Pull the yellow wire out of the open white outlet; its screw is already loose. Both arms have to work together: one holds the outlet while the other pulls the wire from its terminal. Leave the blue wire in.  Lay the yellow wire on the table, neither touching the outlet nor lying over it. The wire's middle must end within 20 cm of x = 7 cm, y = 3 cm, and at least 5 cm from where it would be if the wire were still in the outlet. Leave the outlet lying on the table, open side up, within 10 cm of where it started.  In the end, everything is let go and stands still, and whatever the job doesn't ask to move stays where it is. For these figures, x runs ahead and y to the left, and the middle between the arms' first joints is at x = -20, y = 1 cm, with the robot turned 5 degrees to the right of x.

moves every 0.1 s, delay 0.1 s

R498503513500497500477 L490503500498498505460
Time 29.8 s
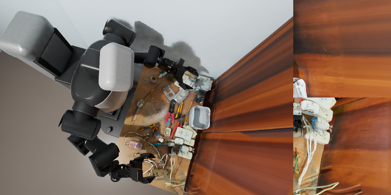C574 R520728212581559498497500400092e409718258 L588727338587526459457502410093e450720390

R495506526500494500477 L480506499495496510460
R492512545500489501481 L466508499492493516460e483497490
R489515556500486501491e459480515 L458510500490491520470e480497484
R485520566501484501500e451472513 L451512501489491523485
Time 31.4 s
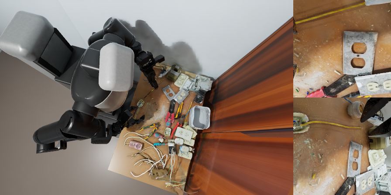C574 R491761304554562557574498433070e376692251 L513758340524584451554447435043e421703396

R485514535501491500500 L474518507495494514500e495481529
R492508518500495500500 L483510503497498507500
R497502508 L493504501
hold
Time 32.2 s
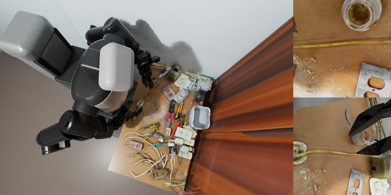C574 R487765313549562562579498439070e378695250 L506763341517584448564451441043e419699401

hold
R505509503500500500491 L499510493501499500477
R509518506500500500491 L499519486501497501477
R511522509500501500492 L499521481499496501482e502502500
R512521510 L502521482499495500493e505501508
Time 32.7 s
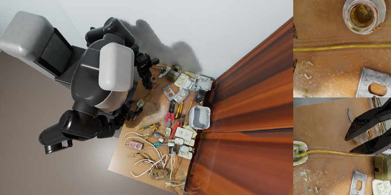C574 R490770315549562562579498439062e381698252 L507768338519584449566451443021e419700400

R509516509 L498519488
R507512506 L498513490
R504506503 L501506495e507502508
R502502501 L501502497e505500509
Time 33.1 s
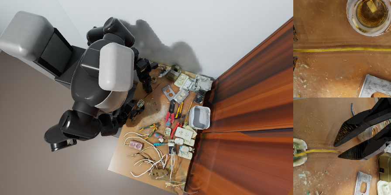C574 R492775318549562562579499439061e384702254 L507774334520584450568451445020e420700401

hold
hold
hold
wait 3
R500500500500500500460 L501500500500500500481
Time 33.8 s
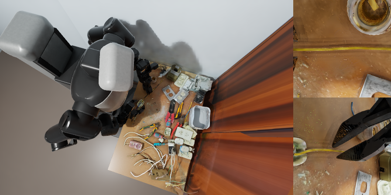C574 R492775318549562561579498439061e384702254 L507774334519584450567451444020e421700403

R500500500500500500460 L501500500500500500481
R500500500500500500460 L500500500500500500487
R500500500500500500460
R500500500500500500460
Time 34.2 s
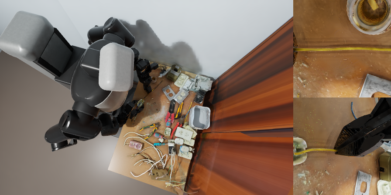C574 R492775318549562561579498439041e384702254 L507774334519584450567451444003e421700403

R500500500500500500460
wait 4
R498500497 L503498503
R495500494 L506497506
R495501493 L507489505500498500499e508495519
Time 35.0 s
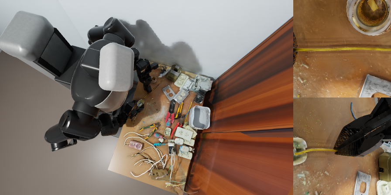C574 R492775318550561562579498439041e384702254 L507774334518584449568452444003e422700405

R496502492 L508483504501496499499e506492521
R497502495 L503487499
R499501496 L499495497
R500501496
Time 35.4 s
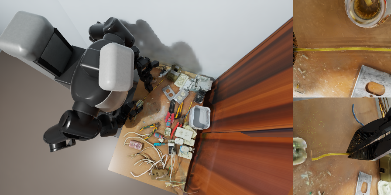C574 R491775317549561562579498439041e383701253 L509770335521584451569451446003e423698409

R501501496
R501500498
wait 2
R500500499500500500525 L503499491498493501499
R500500500500500500525 L506497482497487503499
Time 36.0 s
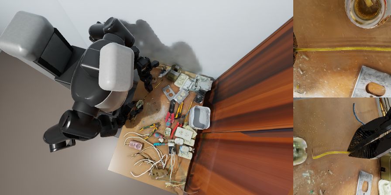C574 R491775316549562561579498439041e383701253 L509770335522584451570452448003e423699408

R495493493500500500523 L504493469495483504499e489506474
R490485487500500500511 L503490462493481504499e489504473
R485479480 L494494458491484504499
R483476477 L491500460491486505499
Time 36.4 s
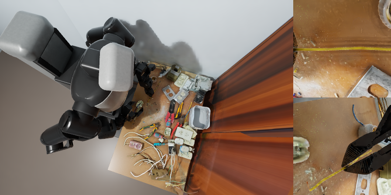C574 R488770311549562562579498439065e379696249 L511767322531582451583452472003e418700397

R482474476 L488512471493490505499e495500488
R482474476 L489517478494493503499e503502503
R485480481 L490519488498498502499
R489486485 L492517493
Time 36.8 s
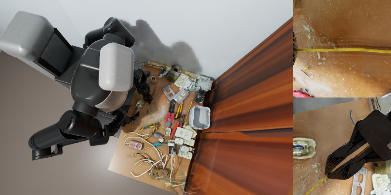C574 R482760302549561562579498439065e373686244 L508772313533579448588454486003e417701392

R494493492 L497510498e509504511
R497498497 L497505500e507503511
L497502499
L498501499
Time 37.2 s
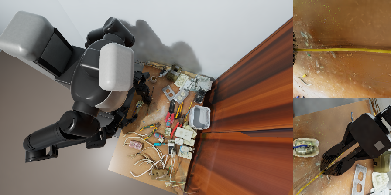C574 R480758300549562561579498439065e371682243 L508774313533579448588455486003e418702394

hold
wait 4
L500501501500500500515
L500501501500500500515
L500500500500500500512
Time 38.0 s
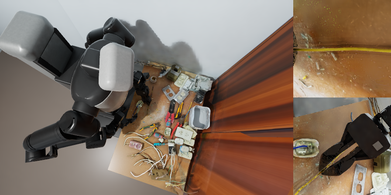C574 R480758300549562562579498439065e371682243 L507775313532580449588455485008e418702394

L501499500500500500506
L502499500
L502499500
L502499500
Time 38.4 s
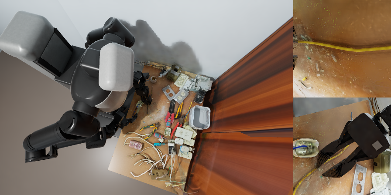C574 R480758300549562562579498439065e371682243 L507775313532580449588455485017e418701394

hold
L499491505499500498500
L497482509498500496500
L497476512499500495500e500485531
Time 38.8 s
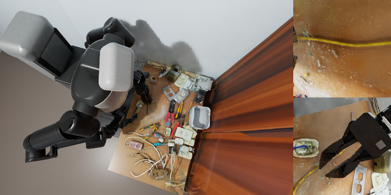C574 R480758300549562562579498439065e371682243 L507771314534578447587452486017e418700398

L500473511499500495500e506487534
L501475505498501495500
L502481503499501497500
L501491502e505498510
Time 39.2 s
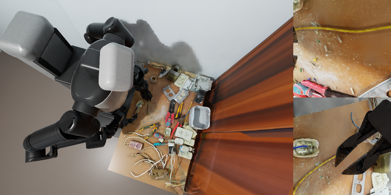C574 R480758300549562561579498439065e371682243 L508763317539575446584447487017e418695406

L501496501e506500508
hold
hold
hold
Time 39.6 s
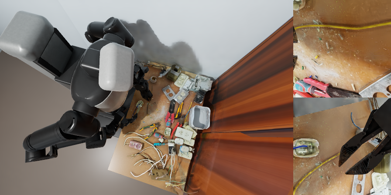C574 R480758300549562561579498439065e371682243 L508761318539575446583446487017e419695408

hold
hold
hold
hold
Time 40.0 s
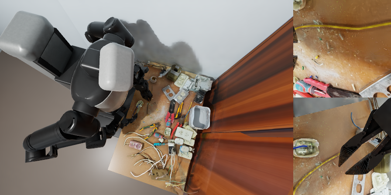C574 R480758300549562561579498439065e371682243 L508761318539575446583446487017e419695408

hold
hold
hold
hold
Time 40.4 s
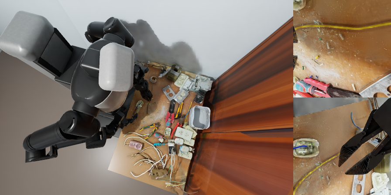C574 R480758300549562561579498439065e371682243 L508761318539575446583446487017e419695408

hold
hold
hold
hold
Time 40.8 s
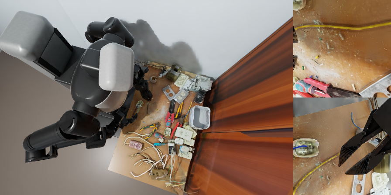C574 R480758300549562561579498439065e371682243 L508761318539575446583446487017e419695408

done
